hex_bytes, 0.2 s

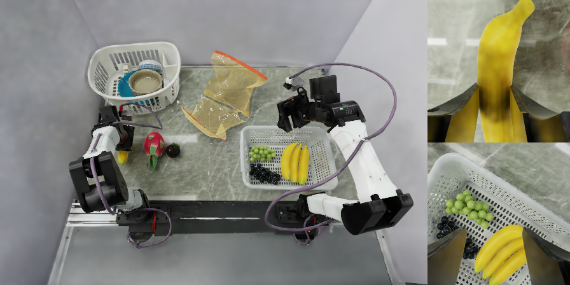R 262 683 451, -35 75 56, 85 1 52, 62. L -368 867 430, -16 92 36, 98 18 -1, 33. Camera 923, 1 88 47, 100 -1 0

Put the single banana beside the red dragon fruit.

8008008008008008004827EB80F84B7F27F9801FFF
